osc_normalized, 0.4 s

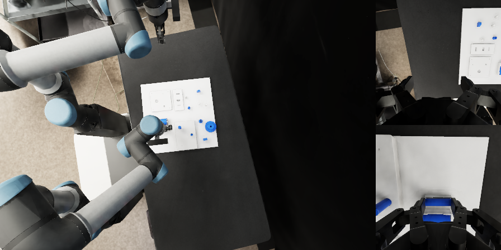R 380 87 42, 0 0 -100, -99 14 0, 46. L 510 454 301, 0 0 -100, -15 -99 0, 85. Camera 500 -19 1081, 2 9 -100, 97 -25 0

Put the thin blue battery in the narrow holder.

[0.001, 0.000, -0.026, 0.000, 0.000, 0.000, 0.87, 0.000, 0.000, 0.000, 0.000, 0.000, 0.000, -1.00]
